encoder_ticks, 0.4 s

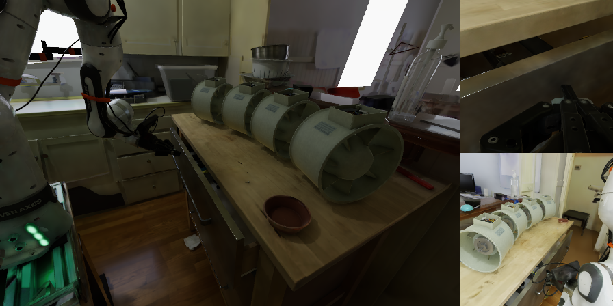R joints 12 29 27 -140 -95 101 -15, 466 114 -70, 65 -66 -38, -72 -70 -2, 0. Camera 141 -597 321, 60 66 -45, 75 -66 3
2185,2379,2358,460,965,3198,1872,0

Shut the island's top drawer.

2153,2412,2324,516,907,3246,1820,0
